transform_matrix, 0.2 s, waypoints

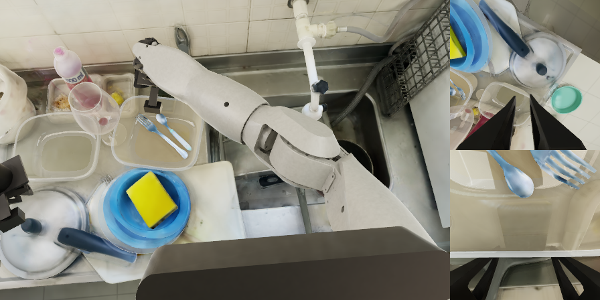R 674 175 39, 16 -1 -99, 20 98 2, 88. L 345 460 204, -12 -6 -99, -42 91 0, 24. Camera 155 38 1012, 30 -2 -95, -7 -100 0
right matrix: -0.966 0.202 0.163 0.674 0.202 0.979 -0.013 0.175 -0.163 0.020 -0.986 0.039; gripper: 0.088
left matrix: -0.898 -0.424 -0.121 0.345 -0.420 0.906 -0.057 0.460 0.133 0.000 -0.991 0.204; gripper: 0.024

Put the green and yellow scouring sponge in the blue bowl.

right matrix: -0.967 0.199 0.161 0.676 0.198 0.980 -0.019 0.176 -0.161 0.013 -0.987 0.022
left matrix: -0.898 -0.424 -0.121 0.345 -0.420 0.906 -0.056 0.460 0.133 0.000 -0.991 0.204
